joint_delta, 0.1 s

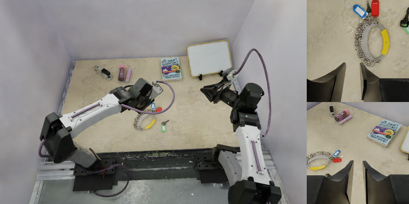R joints -14 43 37 -4 -53 -5, 276 -235 278, 77 62 -12, 62 -78 -6, 16. L joints -48 87 71 -42 -11 8, 264 65 159, 48 -25 -84, -74 -62 -24, 24. Camera -149 13 879, 52 -2 -86, -4 -100 -1

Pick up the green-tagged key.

R484505525488421471500 L463598610399515438501
